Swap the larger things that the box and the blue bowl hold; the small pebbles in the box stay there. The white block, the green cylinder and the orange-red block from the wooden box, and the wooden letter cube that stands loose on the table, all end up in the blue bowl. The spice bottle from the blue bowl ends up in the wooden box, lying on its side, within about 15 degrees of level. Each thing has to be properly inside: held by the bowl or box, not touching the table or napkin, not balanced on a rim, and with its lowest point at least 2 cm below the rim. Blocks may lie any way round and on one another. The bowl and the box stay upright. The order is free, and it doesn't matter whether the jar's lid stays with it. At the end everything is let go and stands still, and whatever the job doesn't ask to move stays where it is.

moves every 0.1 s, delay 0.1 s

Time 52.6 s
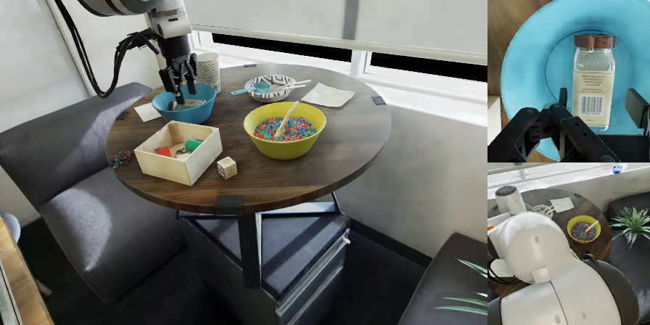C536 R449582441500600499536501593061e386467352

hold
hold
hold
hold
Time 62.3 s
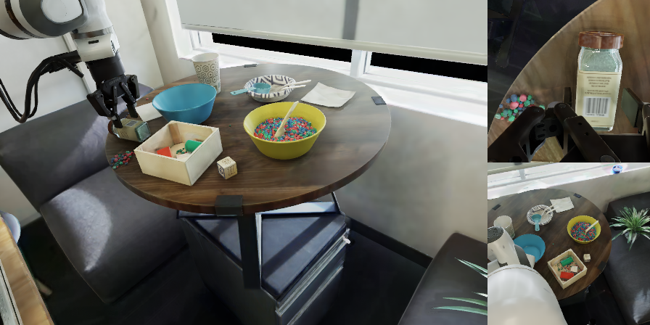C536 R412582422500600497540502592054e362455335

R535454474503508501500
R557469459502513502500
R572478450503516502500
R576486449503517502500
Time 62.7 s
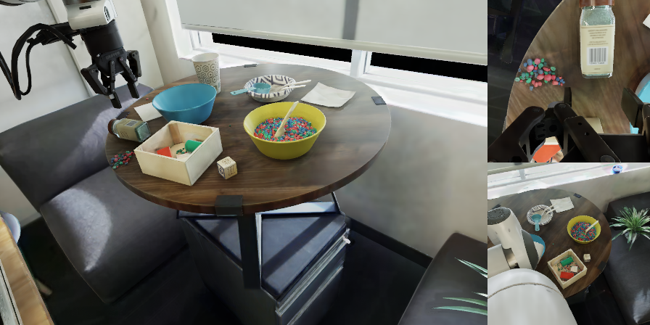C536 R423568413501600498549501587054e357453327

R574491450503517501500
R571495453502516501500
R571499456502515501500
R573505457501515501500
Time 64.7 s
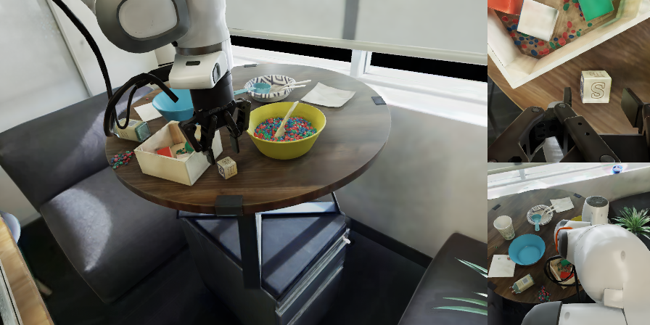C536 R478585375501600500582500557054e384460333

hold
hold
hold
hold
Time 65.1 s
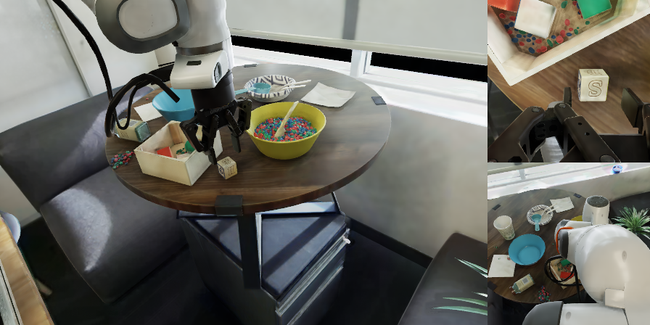C536 R479585374501600500581499558054e384460333

hold
hold
R499510501501501501494
R499520501501502501494
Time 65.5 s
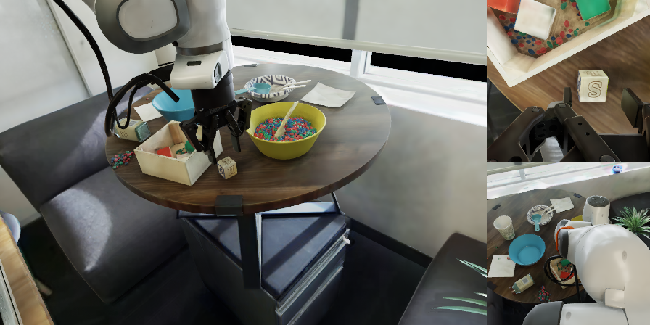C536 R479585375501600501582499558053e384460333

R500526500
R501528499
R501520499
R501512500
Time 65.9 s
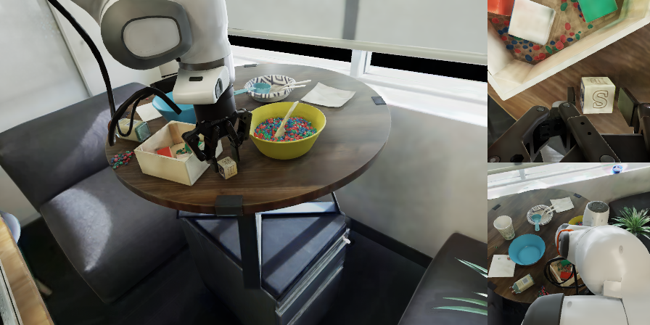C536 R478591375500600502582499557047e386461334

R501504500
hold
hold
hold
R501499500500499499460
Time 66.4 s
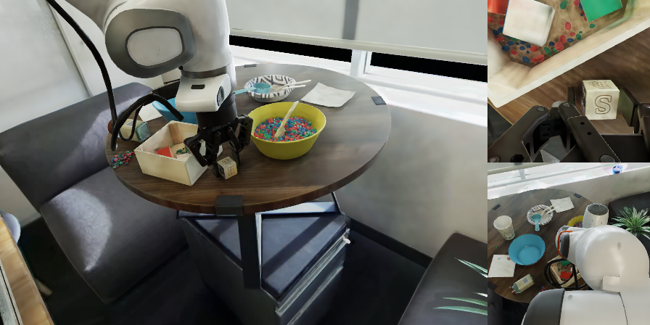C536 R479593375500600502583499556047e388462334

R501499500500499500460
R500499500500499500460
R500499500500500500466
R500499500500500500471
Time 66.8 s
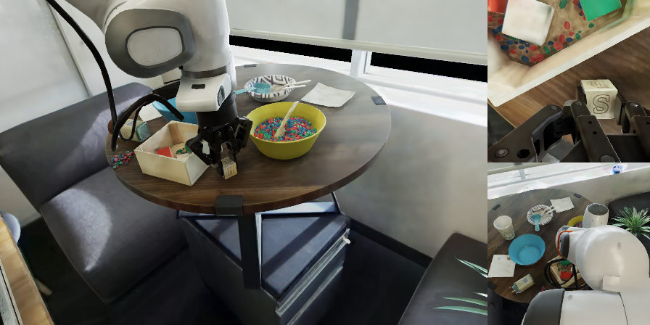C536 R479593375500600502582499557030e388462334

R500499500500500500471
R500467500500500500471
R499436500
R498423499
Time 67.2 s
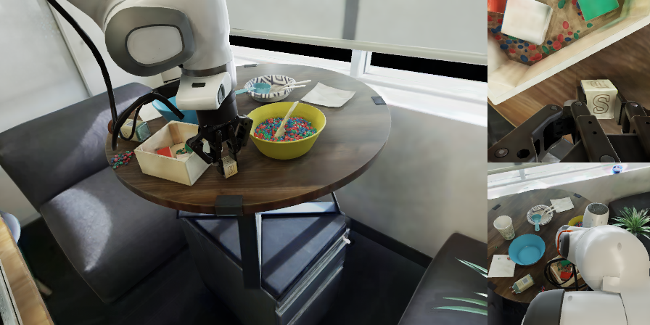C536 R479591375501600502582498557030e387461334

R495421498
R486437514499497501490
R478454532498495501490
R468471560498491501490
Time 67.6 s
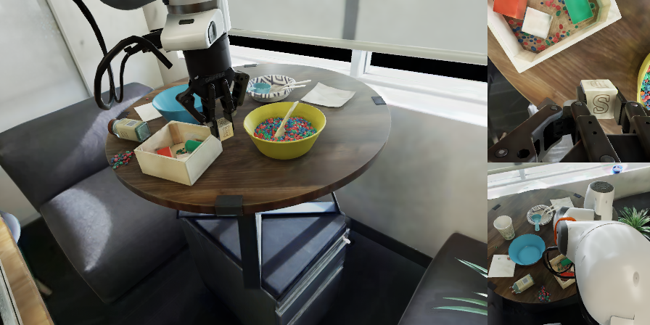C536 R479569377502600503581497558030e378457330

R461480581497489501490
R459488588497489501490
R462493586496489501490
R468499581496490501490
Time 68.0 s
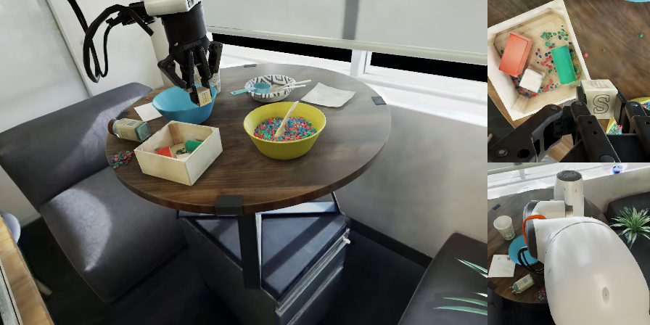C536 R466562402501600504573496569030e374456333

R473505579496490501490
R475511579495491500490
R476515580495491500490
R476523579495492500490
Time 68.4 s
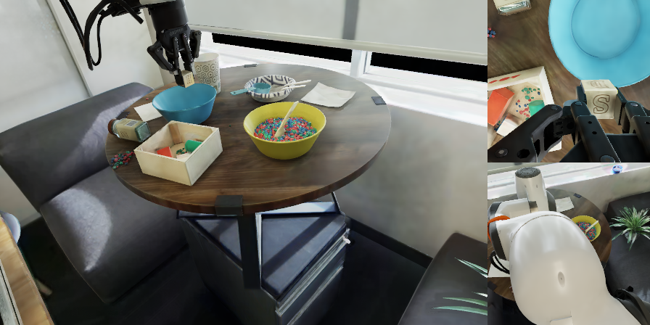C536 R454562427500600504563497578030e376459340

R478529577496492500490
R488537555496496500490
R497543535496499500490
R508556513497502499490
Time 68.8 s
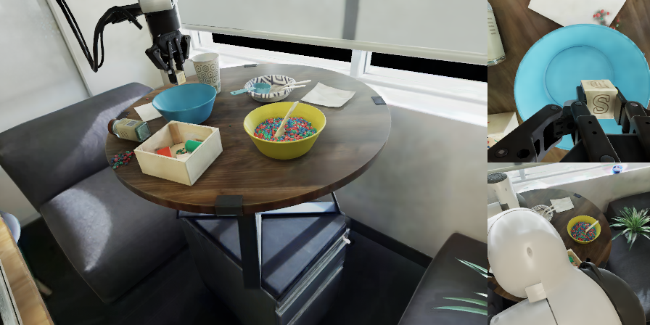C536 R445570447499600503555499583030e382465351

R513567501498503498490
R512559498498503498490
R509548497498502498490
R506527498498502497490
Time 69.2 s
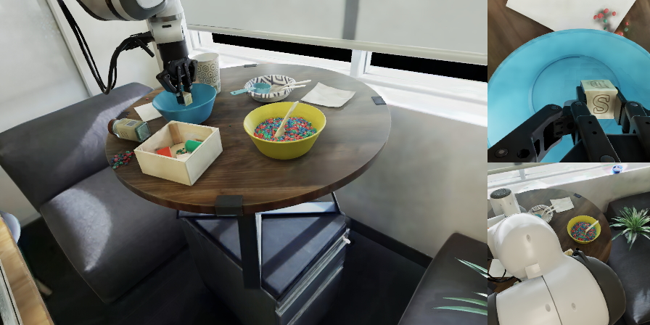C536 R446587449497600502556500583030e388470356

R505511499498502497490
R505502498499502497490
R504500498499502497490
R504500498499502497490
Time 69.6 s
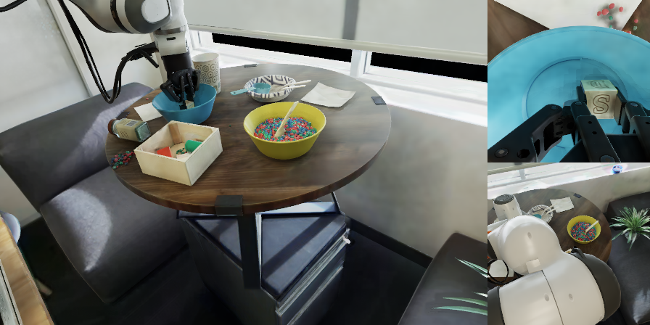C536 R446592449497600501556500583030e389473358

R504500498498502497490
R503500497498501497490
R502500498
hold
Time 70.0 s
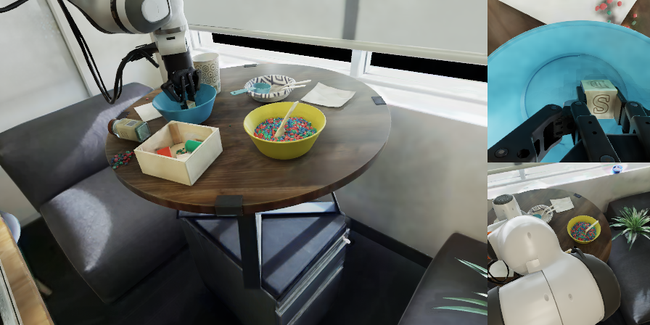C536 R447592448499600500557500582030e389473358

hold
hold
hold
R500499500500500500514
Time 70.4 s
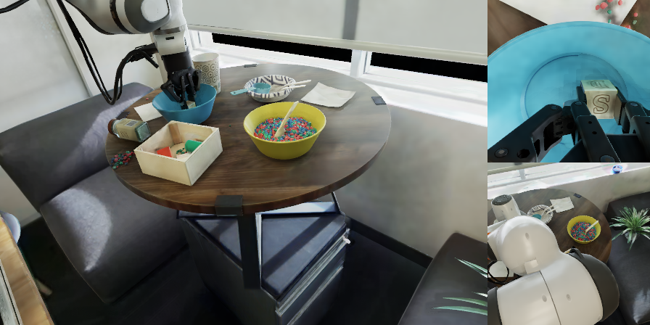C536 R447592448500600500557500582030e389473359

R500499500500500500512
R500472500500500500512
R500445500500500500505
R499436498
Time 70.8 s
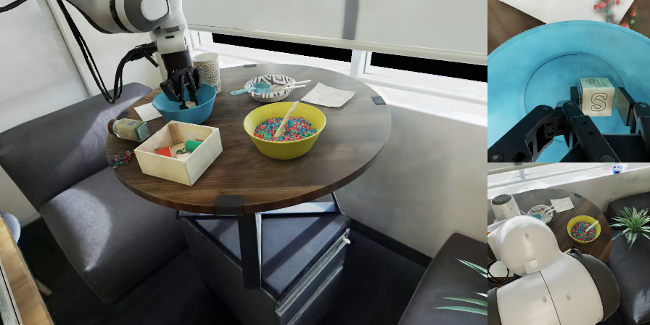C536 R448590449501600500557499582042e388472358

R497437495499499502500
R496452474498489504500
R497466455496480506500
R500480434494471507500
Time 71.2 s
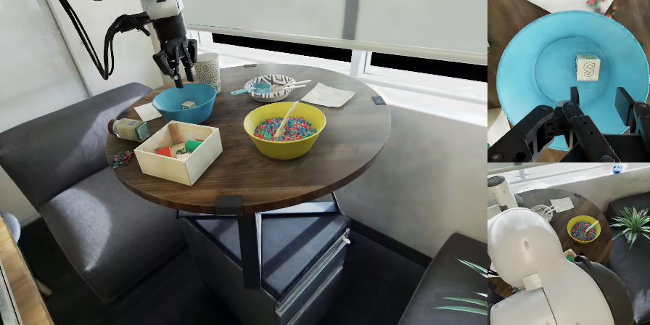C536 R449571446503600499553499585041e383466352

R501488420493467508500
R499494415492465507500
R496497416492465506500
R495501418492465505500
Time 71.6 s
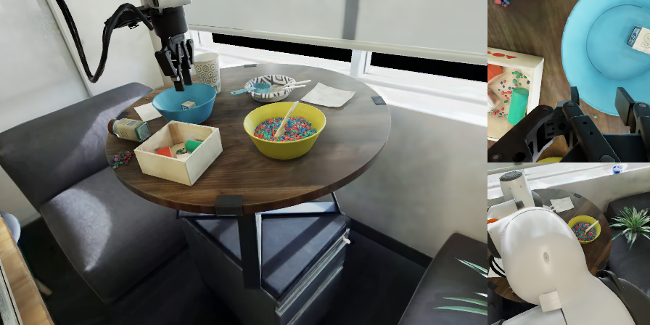C536 R453567425500600492525508596041e379461344

R496503418492466503500
R497507418492466502500
R499511419493467501500
R500519427495471500500
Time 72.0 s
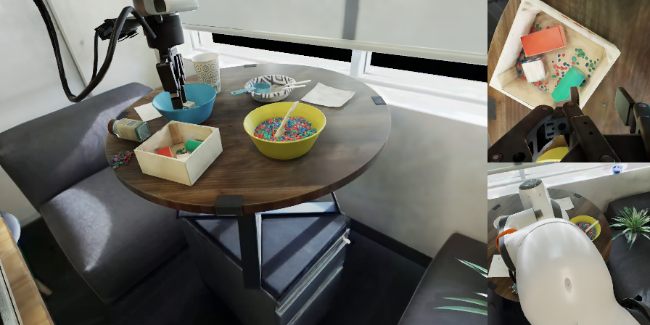C536 R455569401502599483493517598041e373457336

R500525434496475500500
R499533457498484500500
R498539478500493501500
R498529493501497501500
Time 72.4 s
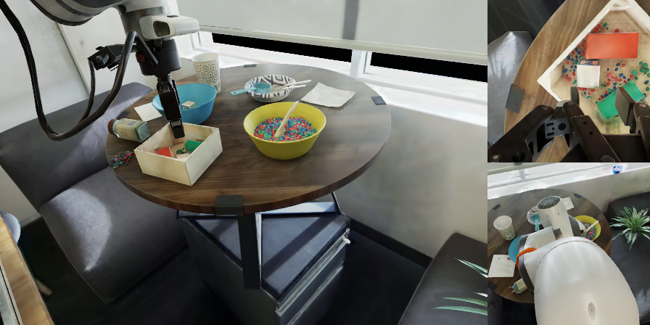C536 R456576383506598480473521594041e369455331

R499518500
R502509501
R504505501
R504504501
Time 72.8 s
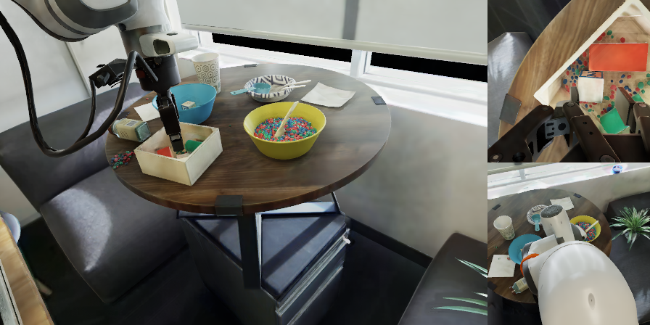C536 R454581382506598480472520594041e370455331

R504504501
R503504501
R503504501
R502503501
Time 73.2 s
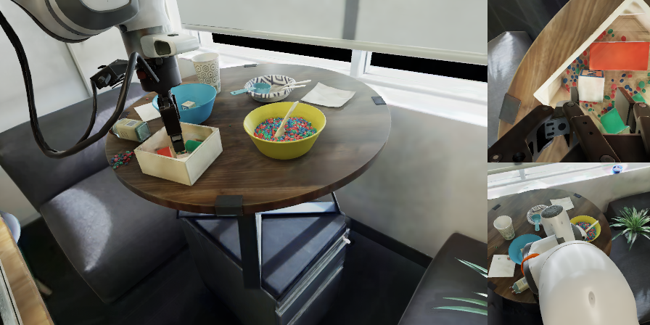C536 R455581382506598481472520594041e370455331

R502501502
R501499502
R501498502
R501498501
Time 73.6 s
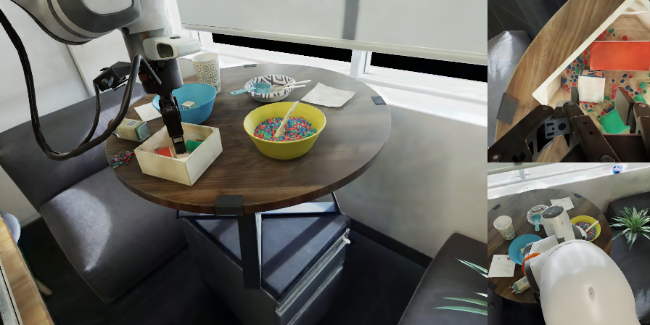C536 R455582382506598481471520594041e371455332

hold
hold
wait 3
R498507498499500500506
R497514496499501500506
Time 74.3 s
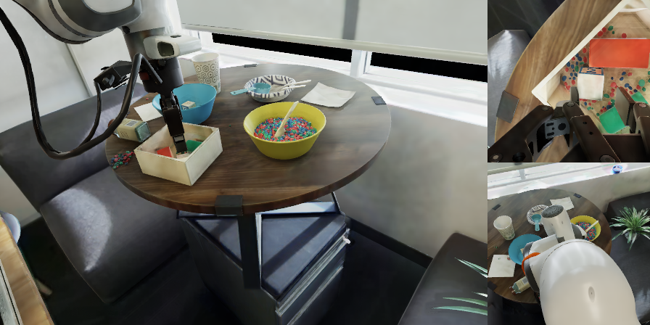C536 R456582382506598481471520594042e372456332

R498521495
R500525495
R500524496
R500521496
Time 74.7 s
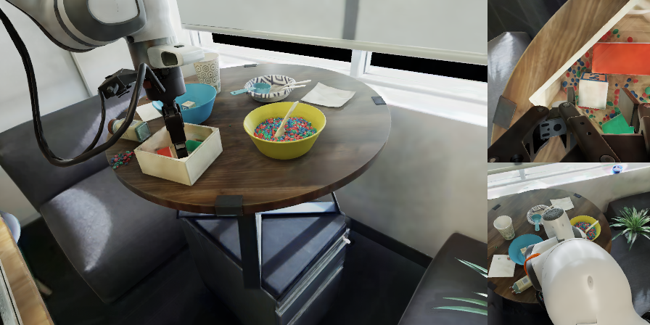C536 R456587381505598479470521593048e374456333

R499514497
R499507498
R499503499
hold
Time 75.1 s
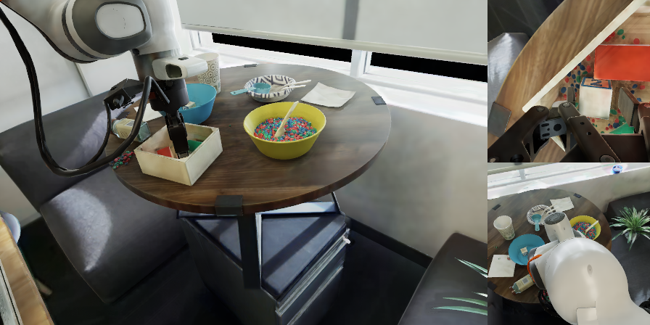C536 R456591381504598479470521593048e377457334

hold
hold
R498501498
R498500498
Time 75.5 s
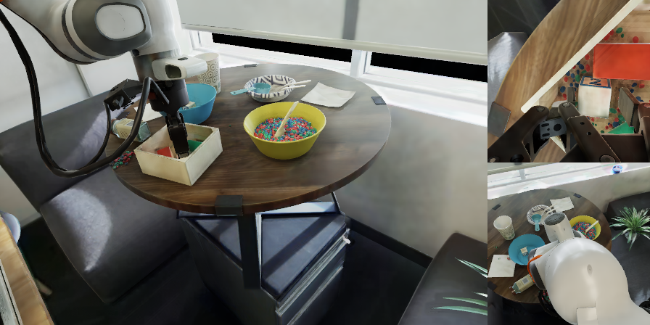C536 R456591381505598480471521593048e377457334

R498499498
R499497499
R499497499
R499497500
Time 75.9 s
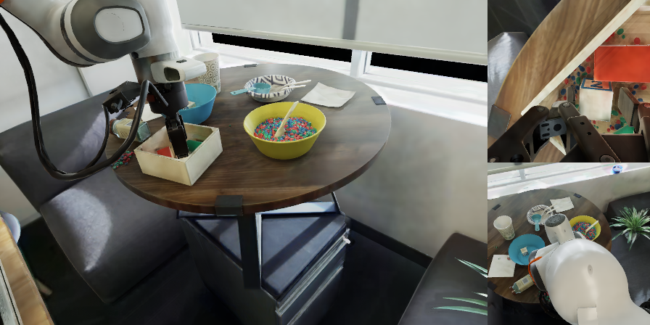C536 R456592380505598480472521594048e377457334

R498498500
R498498500
hold
hold
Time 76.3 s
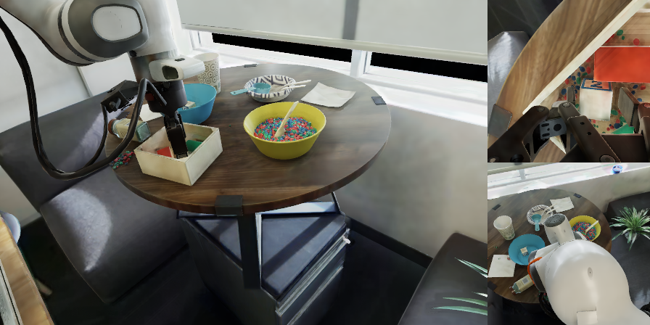C536 R456591380506598480472521594048e376457334

hold
hold
hold
R500501500500500501460
R500500500500500501460
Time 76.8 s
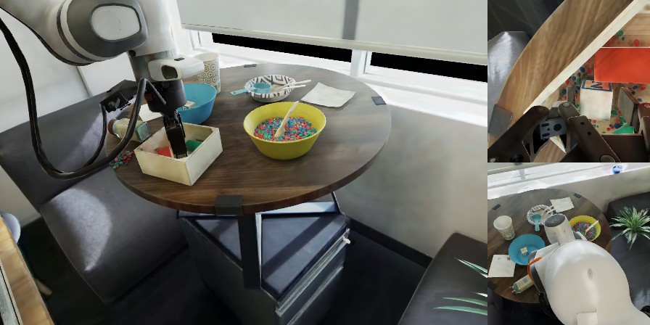C536 R455591380506598480472521594046e376457334

R500500500500500501460
R500500501500500501466
R500500500500500501469
R500500501500500501469
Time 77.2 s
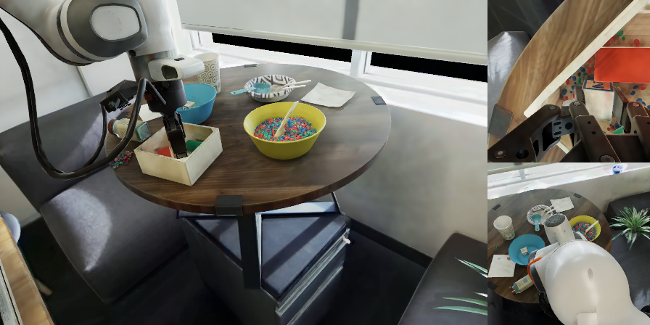C536 R456591380506598480472521594032e376457334

R499477504500500501469
R498454508
R497436511
R495427513
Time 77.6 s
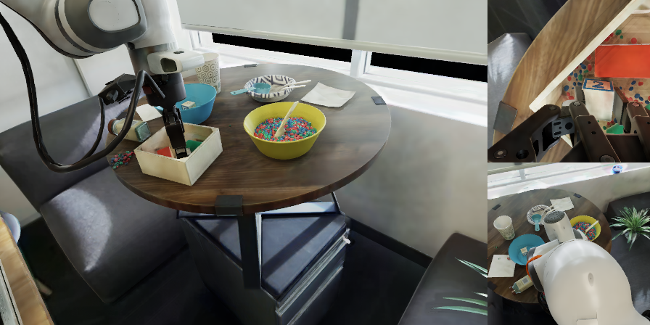C536 R456586381505598479473521594032e373456333

R494439519501502500490
R495455524502507501490
R497472546505518502490
R500482565507528502490
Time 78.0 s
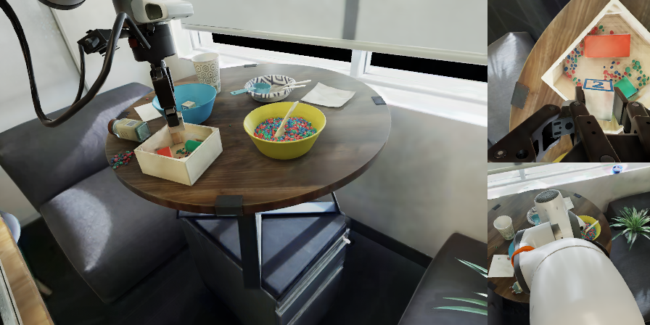C536 R454567386505598481477520595032e366454329

R503491578507533502490
R505498583507535502490
R507505584507535502490
R509509583507535502490
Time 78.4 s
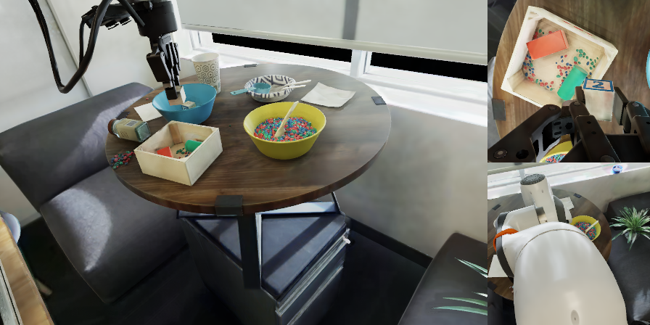C536 R453562406501599489507511599032e370456334

R509513582507535501490
R509515582507535501490
R509521579506532500490
R510526576506529499490
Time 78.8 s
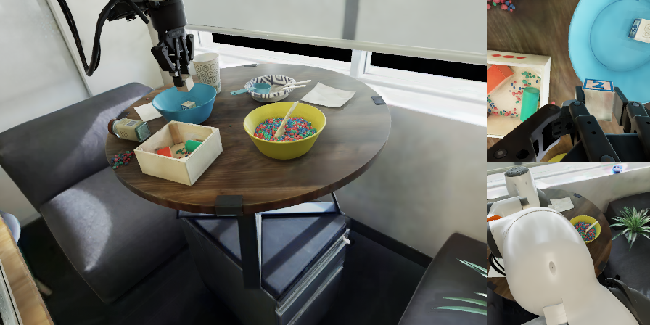C536 R454564427499600496540504591032e379461343

R509533557505519500490
R509539538503511500490
R509553519502505500490
R509565508501502500490
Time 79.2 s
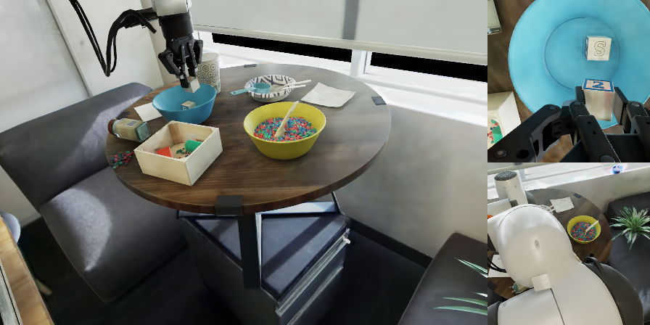C536 R454573441499600499556501583032e385467352

R508558504
R506547502
R506527503
R505512503
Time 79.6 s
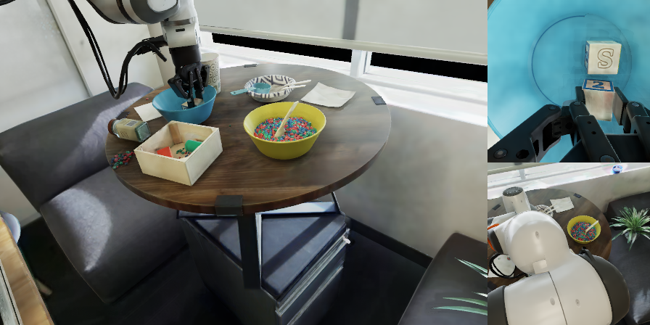C536 R455588442498600499557502582032e390471356

R505504503
R505502503
R504502503
R504502502
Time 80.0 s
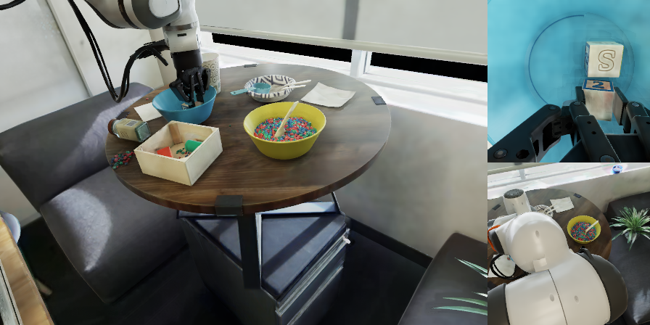C536 R455590442498600500557502582032e390472357

R503502502
R502502501
R501503501
R500503501
